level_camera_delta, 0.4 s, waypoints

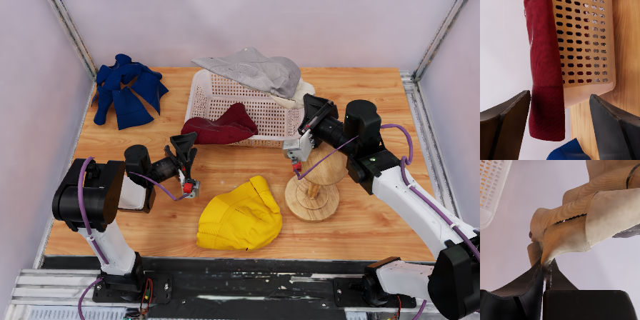R 149 665 557, -64 23 74, -33 -94 1, 6. L -148 851 553, 82 14 55, -6 99 -16, 62. Camera 951, -2 86 51, 100 2 0

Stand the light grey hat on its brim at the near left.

R500500500500500500494 L491479496509500499500
